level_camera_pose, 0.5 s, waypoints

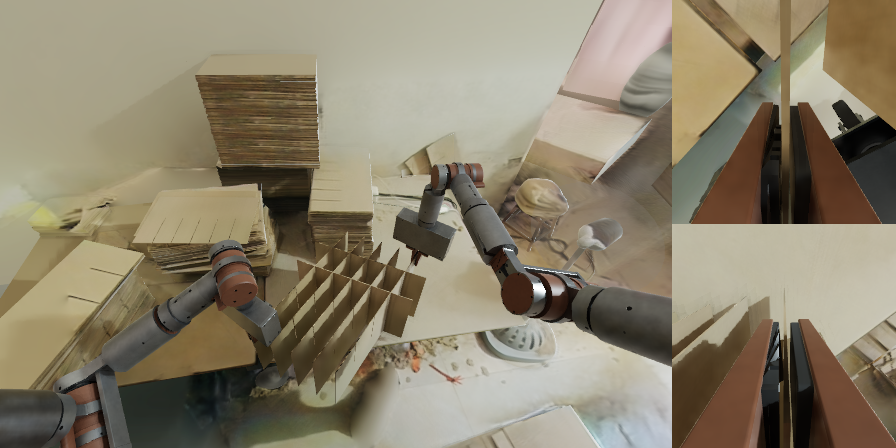R 229 703 572, 1 100 -1, 82 -1 -58, 3. L -183 701 347, 0 100 0, 81 0 -58, 3. Base. Camera 897, 0 70 71, 100 0 0
R557676393501600499582499442003 L454675337500600500581500442003 B500500500

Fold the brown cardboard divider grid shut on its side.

R581676390501600499562499422000 L458675350500600500562500421000
